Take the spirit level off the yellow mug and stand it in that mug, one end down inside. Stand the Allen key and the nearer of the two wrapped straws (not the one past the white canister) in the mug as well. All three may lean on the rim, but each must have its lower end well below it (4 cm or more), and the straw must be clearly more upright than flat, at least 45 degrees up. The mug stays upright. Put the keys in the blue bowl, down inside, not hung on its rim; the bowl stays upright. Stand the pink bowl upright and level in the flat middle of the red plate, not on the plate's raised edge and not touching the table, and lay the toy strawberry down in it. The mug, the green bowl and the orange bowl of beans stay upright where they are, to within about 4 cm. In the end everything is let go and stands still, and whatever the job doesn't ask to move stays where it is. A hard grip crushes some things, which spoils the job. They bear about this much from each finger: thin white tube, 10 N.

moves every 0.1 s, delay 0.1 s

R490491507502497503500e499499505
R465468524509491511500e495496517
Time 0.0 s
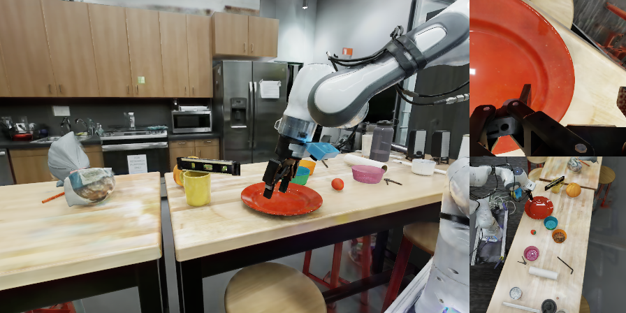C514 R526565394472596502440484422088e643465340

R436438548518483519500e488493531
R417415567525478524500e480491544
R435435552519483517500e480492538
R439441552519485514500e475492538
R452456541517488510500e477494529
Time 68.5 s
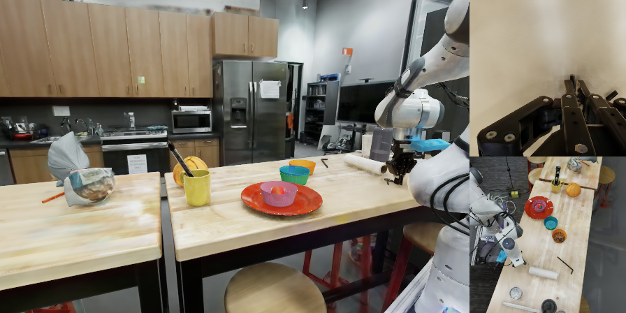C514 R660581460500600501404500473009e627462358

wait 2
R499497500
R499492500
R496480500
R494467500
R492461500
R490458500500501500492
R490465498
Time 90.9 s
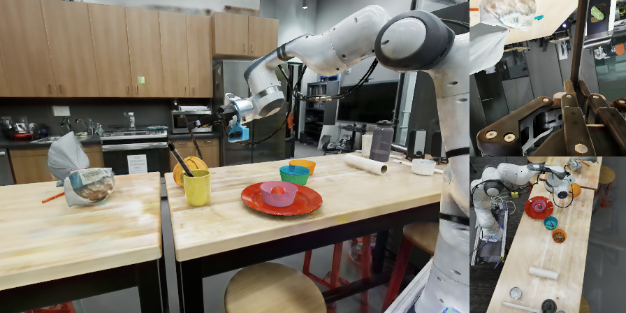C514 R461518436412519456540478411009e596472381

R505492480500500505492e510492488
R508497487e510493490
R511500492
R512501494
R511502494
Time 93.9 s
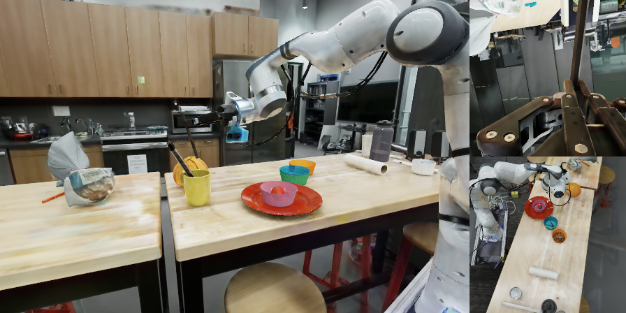C514 R462516429411514456542481411009e598470377

hold
R501506500
R501513500
R503527499
R505540499
R507537498
R511539496
R514539494
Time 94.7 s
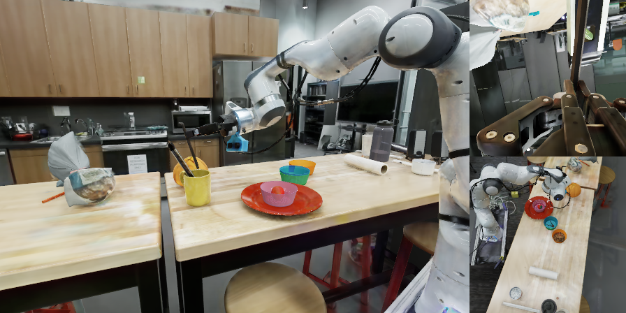C514 R461526430411515456541481411009e596471378

R514528493
R514526493
R514524493
R514524493
R513524493
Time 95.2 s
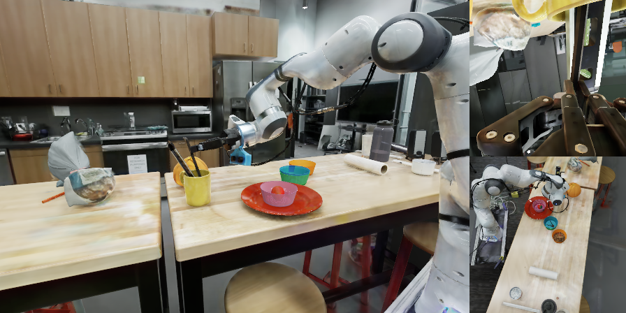C514 R464538430411515456541481411009e594473380

R512519493
R510513494
R508507494
R506503494
R506501494500498502520
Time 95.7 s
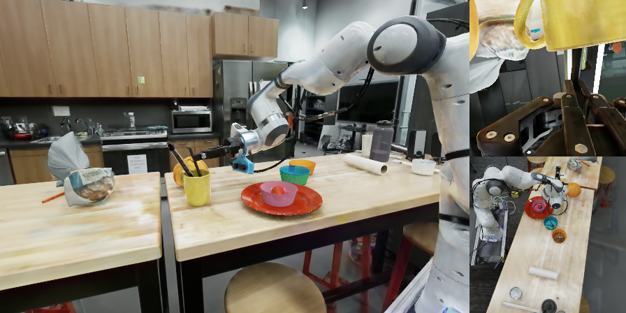C514 R466544429411515456541481411009e593474381

R506500494500498502520
R505500494500498502520
R505501494500499502510
R505502496
R505502497
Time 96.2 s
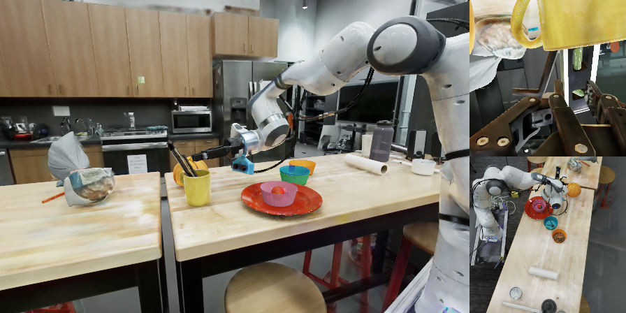C514 R467544428412514455542481411028e593474381

R503500498
R502498499
R501497499
R501497499
R501497499
R506496502
R511496504
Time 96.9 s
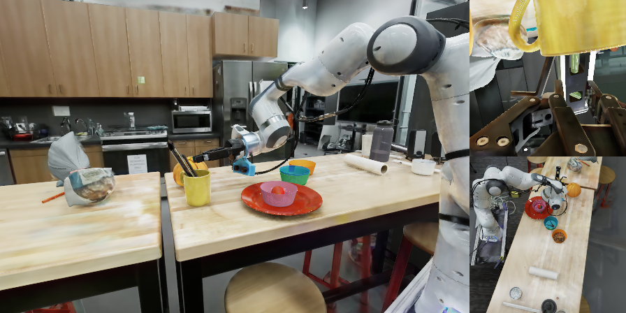C514 R468545428412513455542481411028e593474381

R524492510
R533489514500501499500
R530491511
R532480508501504495516
R531470505500507492516
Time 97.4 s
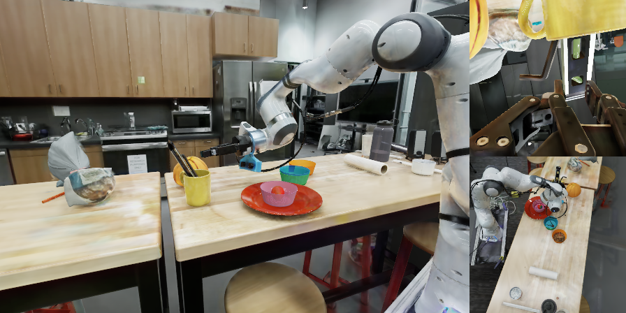C514 R474541433410511458540481410029e598472381

R527467501499509491516
R523467499499509491500
R516479495499505492500
R509493493499502493500
R504503495499501494500
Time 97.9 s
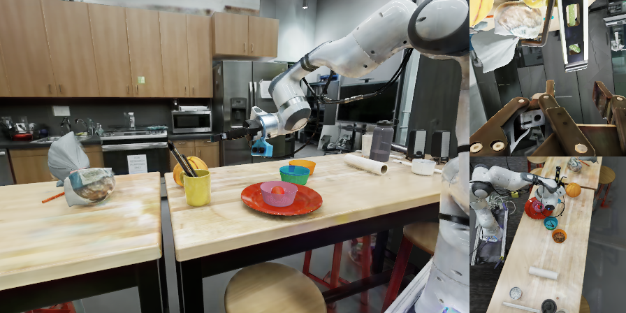C514 R482529435407515467530480407045e609466374

R501509497499500494500
R499509498500500495500
R499506498500500495500
R499504499500500496500
hold
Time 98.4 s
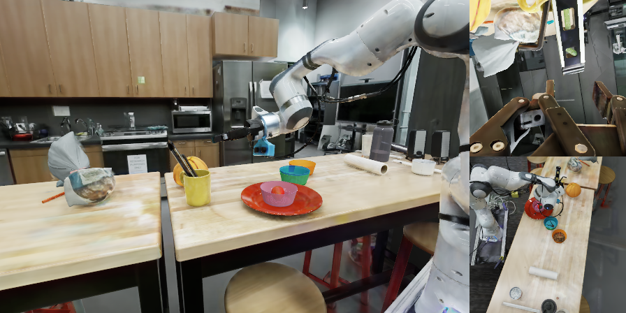C514 R483531434407518467529478407045e610465373

R500498502
R500497503
R500497502
R499498501
hold
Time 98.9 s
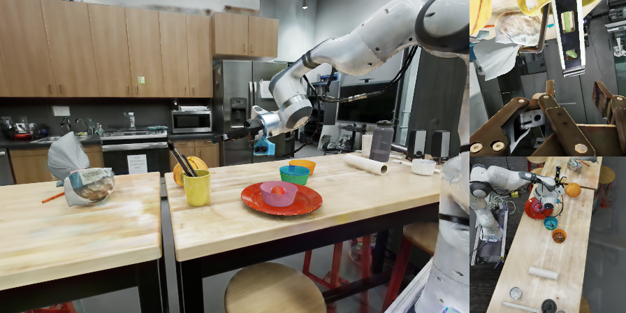C514 R483531434407519467528478407045e611465373

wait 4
R502502504e499500501
R508503513501502499500e500501502
R518506528501504497500e501501505
R530509546502507495500e503501507
R544512563502509493500e505502510
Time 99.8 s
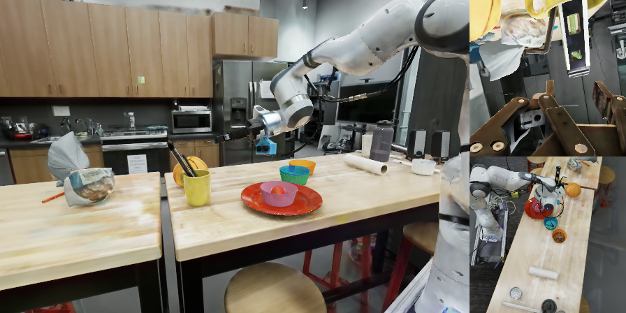C514 R485531439407522470526478406045e611465373

R559515577503512492500e506502513
R573518588502514490500e508503515
R587521595502517489500e509503517
R601523598502518487500e511504519
R615526598501520486500e512505520
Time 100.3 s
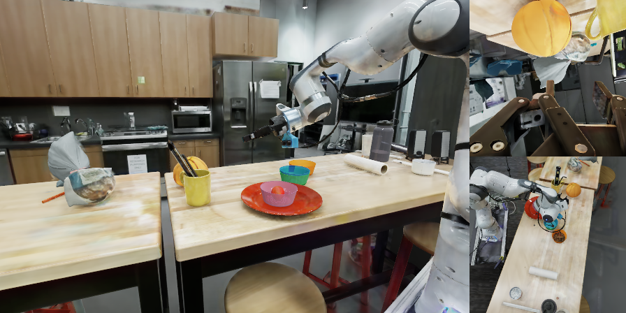C514 R513536469407535488505480402045e616465376

R582521568500514490500e507505517
R592522565499515490500e509505518
R609526564498517487500e512506519
R642528569497521484500e517506520
R609521550498516489500e513506518
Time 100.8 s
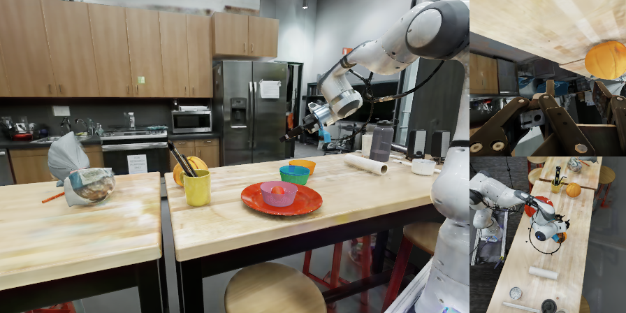C514 R555543498415551512477484404045e622466380

R622520543497517490500e517506517
R636523534496519488500e520506516
R603520525496514491500e516506515
R624519519495517490500e520506514
R640520509493519489500e524506512
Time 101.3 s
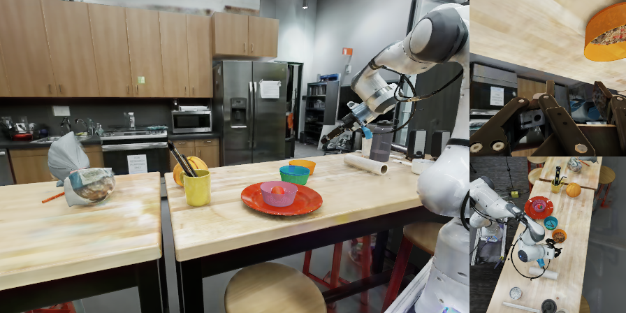C514 R607549513431565531451488414045e629467382

R607517506494515492500e519506512
R622517496494517492500e523506510
R633518484493518491500e526506508
R600516487494514493500e521506508
R611515477494515494500e524506505
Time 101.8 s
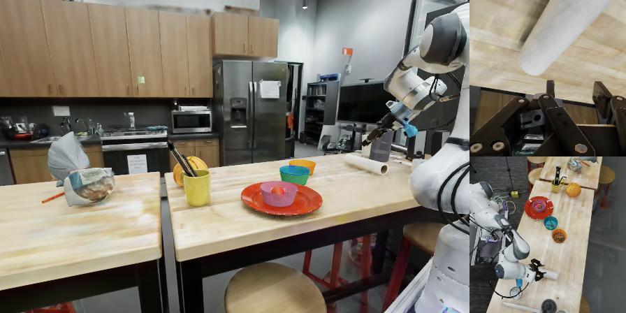C514 R657553511451577542429493430045e636467383

R617516467493517493500e526506503
R629516455491519492500e528506501
R629514446491520493500e529506499
R615513443492518494500e527506498
R596512447493516495500e524506498
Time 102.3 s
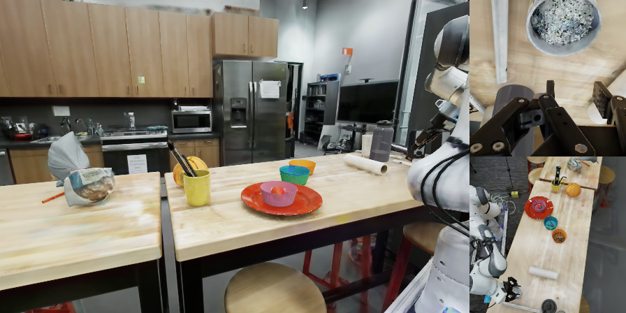C514 R705555494473585545413499450045e644468380

R575512455494513497500e521506498
R554512466495509499500e518505500
R533512479496506500500e515505502
R517512491497503501500e511505504
R506512499
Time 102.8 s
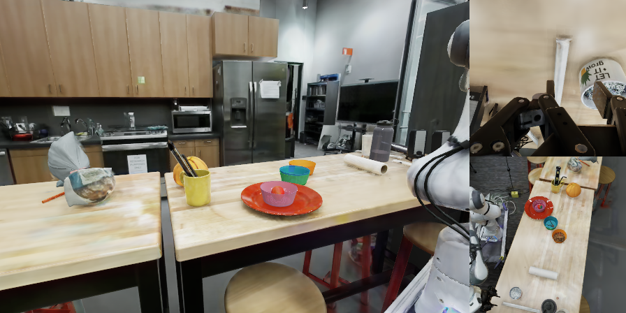C514 R732555478486589543406502465045e649469378

R501512502
R501512502499499503500
R501512501499499503500
R502510500
R501507500
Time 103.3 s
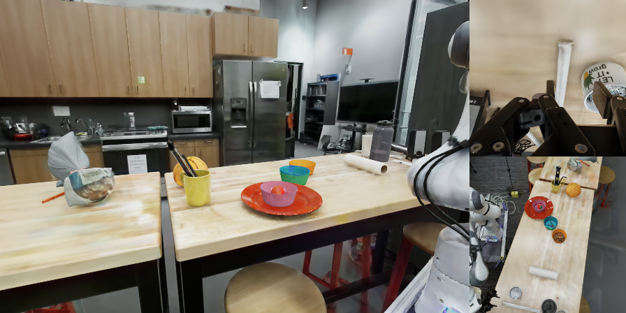C514 R732557478486590542406502466045e650469378

R500502500
R498498500
R497497499
R497497499
R498498499
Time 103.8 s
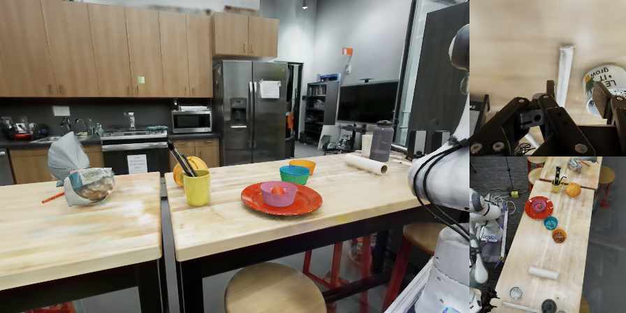C514 R733558478484590541406500465045e652470379

R498499499
R498499499
R498499499
R498499499
R498499499
R498499499
R498499499
R498499499
R498499499
R498499499
hold
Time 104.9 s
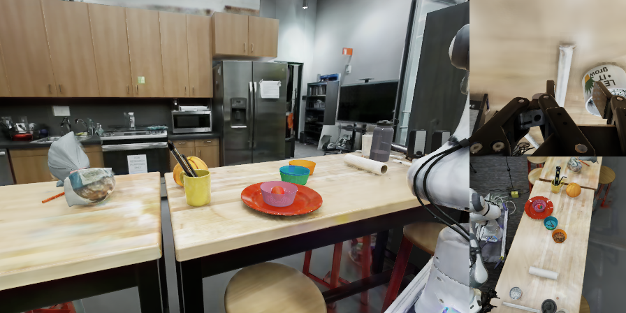C514 R733558478484590541406500465045e652470379

hold
hold
hold
hold
hold
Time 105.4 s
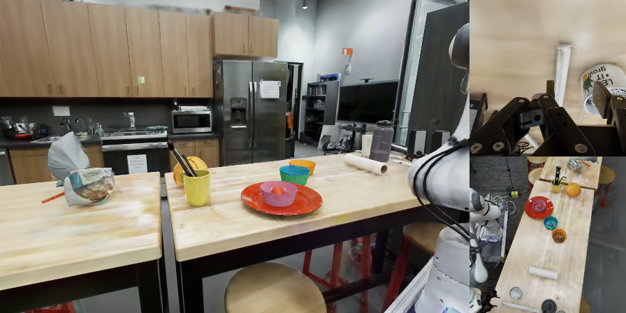C514 R732558478484589542406500465045e651470379

hold
hold
R500507503500500499488
R499514507500500499488
R497526513500500499488
R496536519
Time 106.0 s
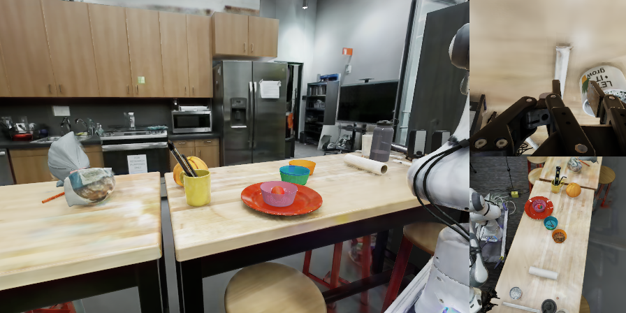C514 R732559478484589542406499465033e652470379

R496541523
R498541524
R500536522
R501530520
R502524518
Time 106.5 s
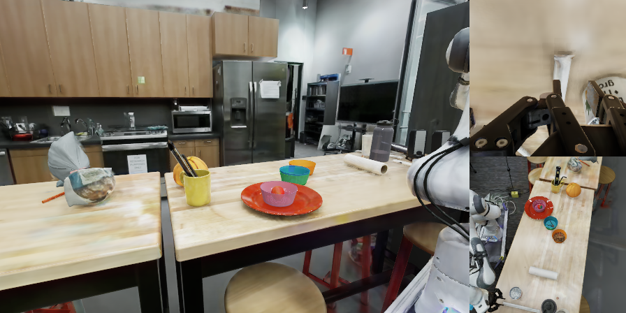C514 R729571482484589542406499465032e654472383

R502518515
R503515514
R503514514
R503514514
R502515514
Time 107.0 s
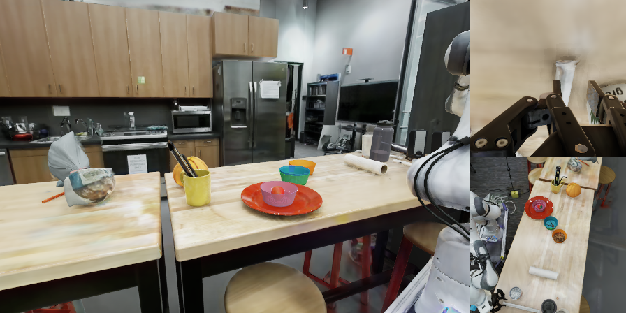C514 R728576484484589542406499465032e655473385

R502515514
R503515513
R503512511
R504510510
R504508510
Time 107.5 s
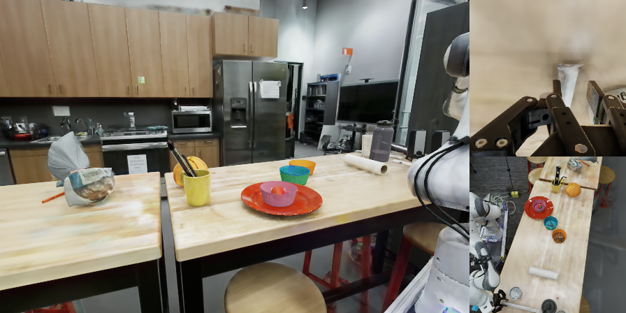C514 R728578486484590541406499465032e656474386

R504508510
R504507510
R504507510
R504507510
R504507510
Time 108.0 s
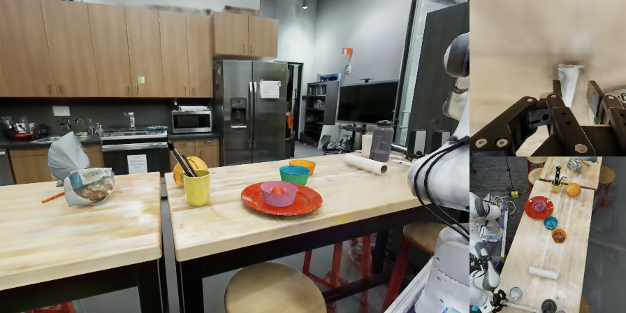C514 R728579486484590542406499465032e656474387

R503507509
R503505508
R503502505
R503499503
R502498500
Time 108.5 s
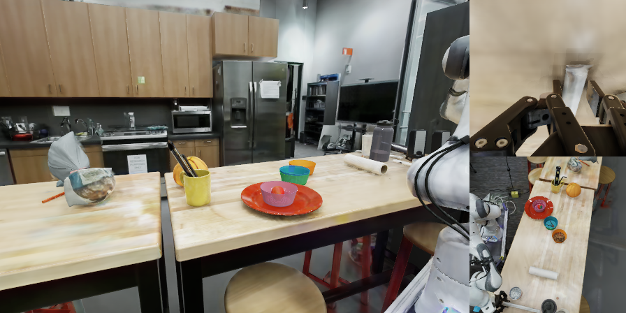C514 R728581488485590542406500465032e657476388

hold
R500499499
R500499498
R500499498
R500499498
R499499498
R499499498
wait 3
R499499499
R499499499
hold
hold
R499499499500500500486
R499499500500500500486
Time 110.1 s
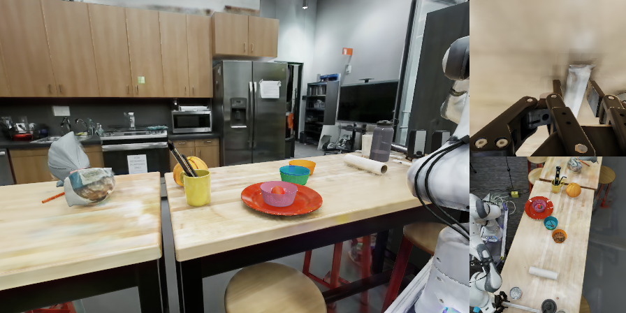C514 R729581488485590542406500465032e657476389

R499499500500500500486
hold
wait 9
R499498498
R499497497
R499491496
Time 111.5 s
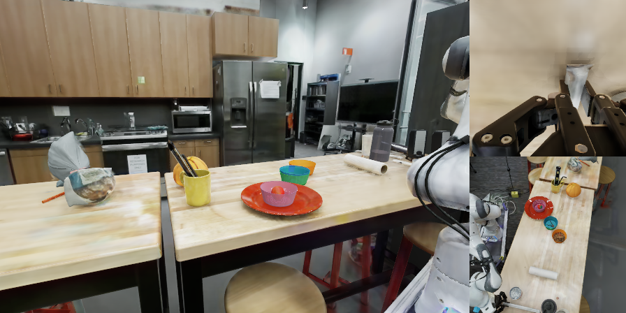C514 R729580488485590542407500465018e657476388

R498486494
R497477493498502500500
R495471492496504500500
R495472492495505499500
R494477493494505498500
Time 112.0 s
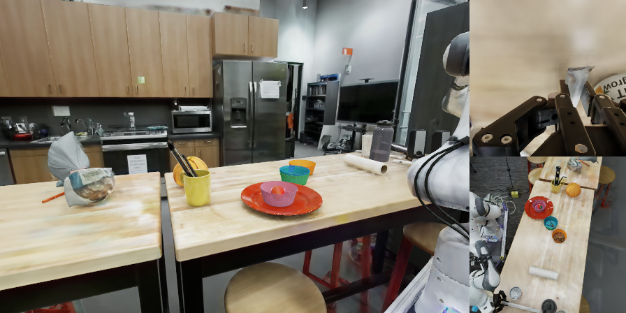C514 R727573488484589542406499466018e655474386

R496488494495504498500
R498497495496502498500
R500504494497501499500
R502506494497501499500
R502505494497501499500
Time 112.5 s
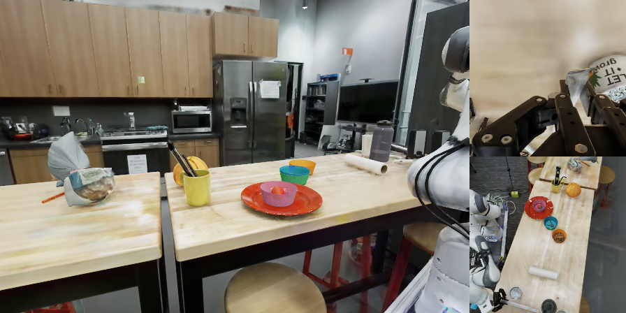C514 R726567488486590541405499469018e652472384

R502504495497501498500
R502503497
R501502499
hold
hold
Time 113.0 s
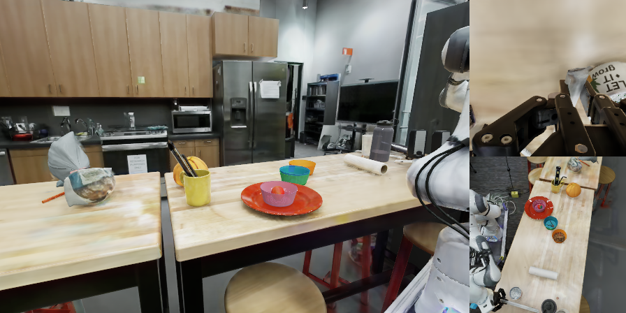C514 R726568486487591538405499470018e652472384

hold
hold
hold
hold
hold
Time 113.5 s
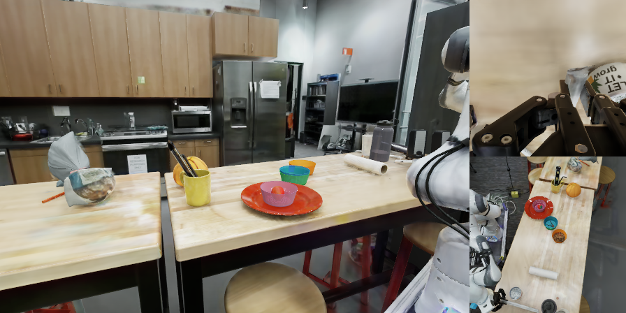C514 R726569486488592538405500470018e652472384

hold
R503502500501498500500
R507504499501496501500
R518509499502492501500
R527515500502487501500
R535520502503484502500
R541523506504483503500
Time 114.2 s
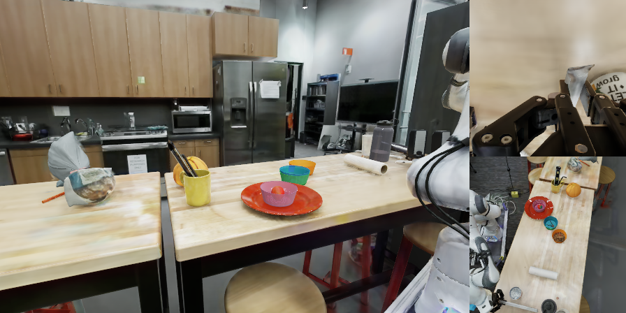C514 R729570484487592537407501464018e654473385

R541524509504484504500
R538524512505485505500
R530520514505487505500
R523516515506490504500
R514510515505493504500
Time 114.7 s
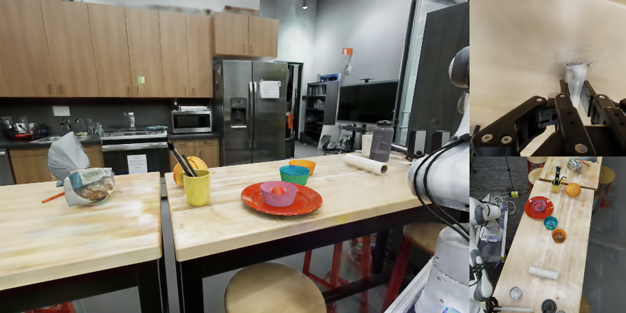C514 R741578482480592534414501449018e664480390

R508505513505495504500
R504502512505496504500
R503500510505497504500
R503500509505497504526
R503501508505497504526
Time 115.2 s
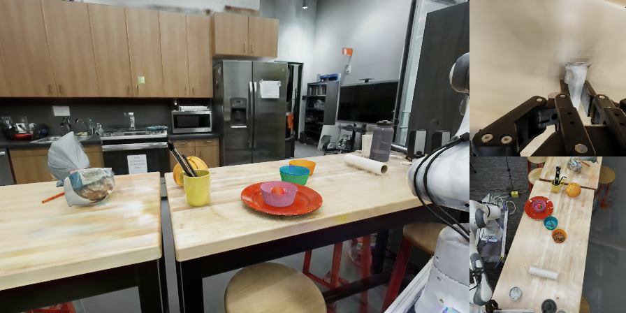C514 R744580484479592534415501447018e667483392

R503501508505497504526
R504502507504498503513
R503502505503499502500
R502501504
R499500503
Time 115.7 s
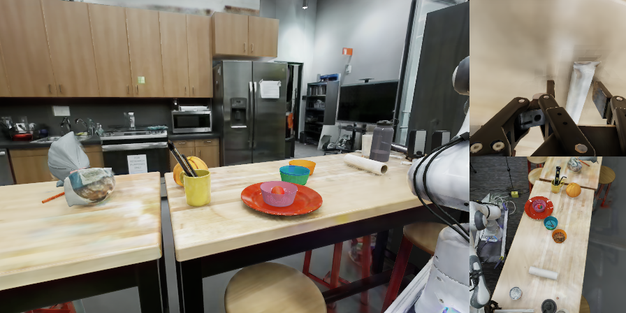C514 R744580485476589537416500445044e669485392

R498499501
R498498500
R499499499
R499499498
R499499498
R497497500
R496495503
R492489509
R488484514
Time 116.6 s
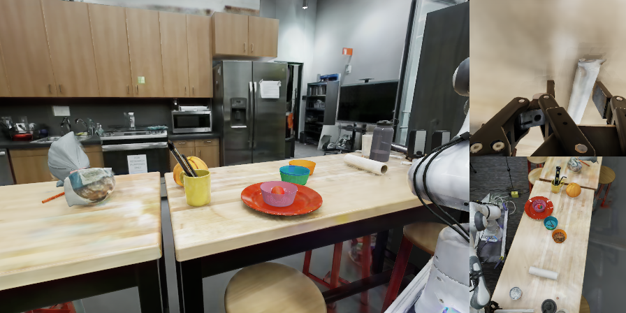C514 R744580487475589538417500445044e670486393

R485480518
R484479519
R486482515
R489486510
R493492504497501500500
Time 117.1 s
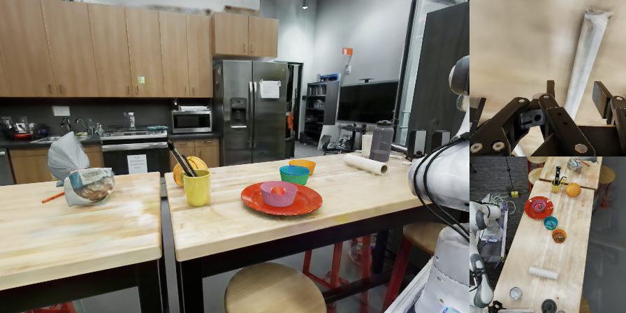C514 R740574494475588539417501444044e668485394

R496496499497501500500
R498498497497502499500
R499499497497502499500
R499499497497502499500
R499499497497502499500
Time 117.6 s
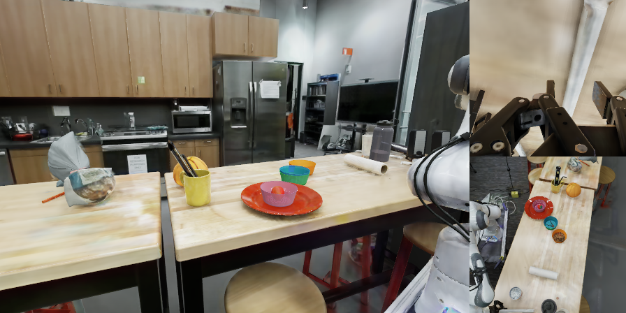C514 R739573495474588539417501444044e667485394

R499499497497501499500
R500499497
R500499497
R500500497
R500501498
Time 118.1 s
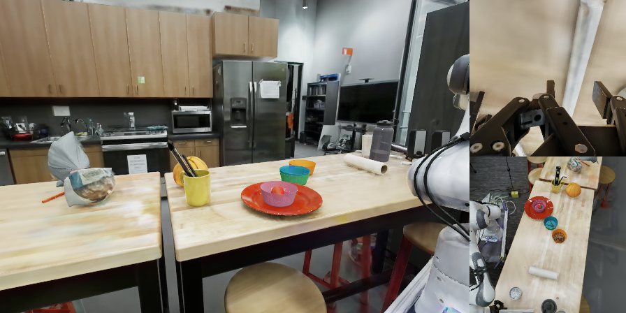C514 R739572495475589538417500445044e667485394

R500501498
hold
hold
hold
hold
R494503505500500500488
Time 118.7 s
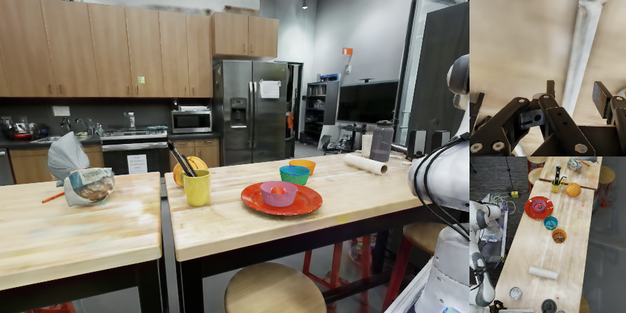C514 R739572494475590537417500445044e667485394

R489505511500500500488
R481510519500500500488
R477516526
R481519524
R488522520
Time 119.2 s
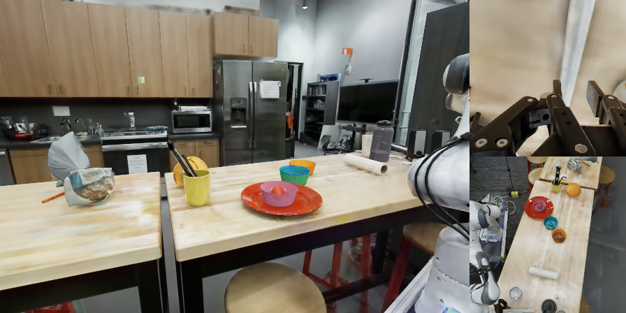C514 R733574499474590536417499444032e665485396

R496519514
R502516510
R505511507
R505509507
R504507507
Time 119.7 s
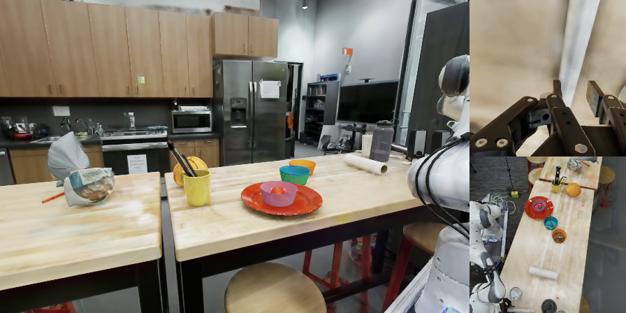C514 R729579501474590535417498444032e665485398

R504507507
R504506507
R504506507
R503505506
R503504505
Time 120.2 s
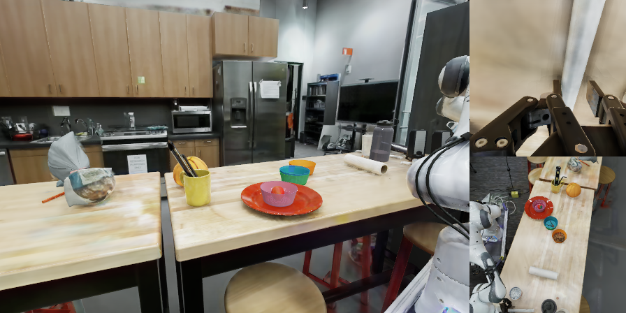C514 R730580502475590536417499444032e665486398

R502501503502501500486
R502499502502500501486
R501499501501500501486
hold
hold
